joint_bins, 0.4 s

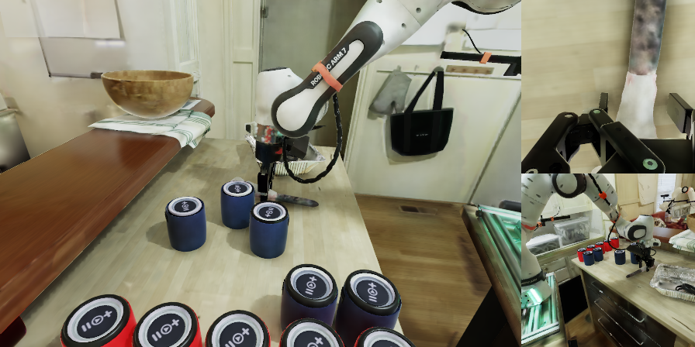R joints -9 42 8 -101 -7 143 -12, 658 -20 16, -1 1 -100, -23 97 2, 57. Camera 372 624 440, 38 -80 -45, -89 -45 4

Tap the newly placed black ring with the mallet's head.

127 129 129 129 127 128 126 167
